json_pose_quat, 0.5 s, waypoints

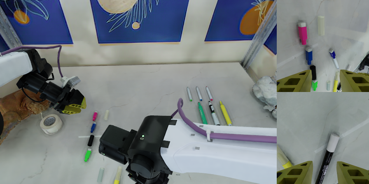R 171 10 65, 6 -2 -100, -57 -82 -2, 29. L 407 232 93, -9 -70 -71, -8 -70 71, 33. Camera 40 38 560, 68 -3 -73, -4 -100 0
{"right": {"position": [0.171, 0.010, 0.065], "rotation": [0.000, 0.954, -0.297, 0.034], "gripper": 0.029}, "left": {"position": [0.407, 0.232, 0.093], "rotation": [0.383, 0.922, -0.054, -0.029], "gripper": 0.033}}

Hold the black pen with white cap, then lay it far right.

{"right": {"position": [0.130, 0.043, 0.048], "rotation": [0.003, 0.921, -0.390, 0.000]}, "left": {"position": [0.404, 0.231, 0.106], "rotation": [0.403, 0.913, -0.053, -0.031], "gripper": 0.034}}
